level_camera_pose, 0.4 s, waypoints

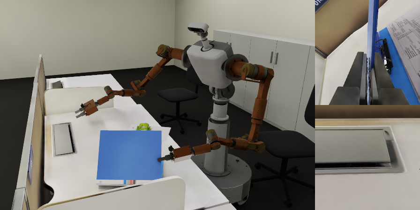R -588 775 1924, -87 40 -30, -33 0 94, 83. L 14 725 1205, -97 21 -11, 5 63 78, 1. Base. Camera 858, 0 34 94, 100 0 0
R353694731413540470467500594083 L503681551403521489505563578001 B500500500

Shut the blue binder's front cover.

R353694731413540470467500594084 L504684556403518486504573568000
